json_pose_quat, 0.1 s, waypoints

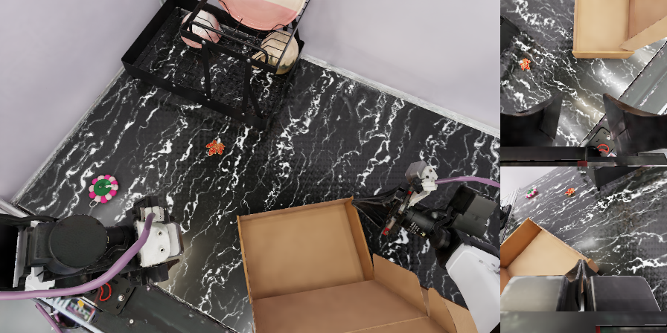R 403 -145 79, 14 97 -20, 92 -20 -34, 0. L 150 136 202, 54 -55 -64, -77 -63 -11, 66. Camera 146 -20 750, 31 17 -94, 45 -89 -1
{"right": {"position": [0.403, -0.145, 0.079], "rotation": [0.490, -0.666, -0.399, -0.397], "gripper": 0.000}, "left": {"position": [0.150, 0.136, 0.202], "rotation": [0.138, 0.808, -0.407, 0.403], "gripper": 0.066}}

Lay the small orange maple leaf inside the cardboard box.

{"right": {"position": [0.402, -0.146, 0.064], "rotation": [0.481, -0.685, -0.392, -0.383]}, "left": {"position": [0.197, 0.145, 0.171], "rotation": [0.139, 0.780, -0.452, 0.410]}}
